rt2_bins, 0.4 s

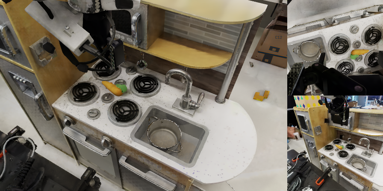R 536 -39 451, 5 14 -99, 17 97 15, 88. Camera 220 -361 832, 56 34 -76, 52 -85 0

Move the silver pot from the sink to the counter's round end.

0 167 63 27 118 121 101 0
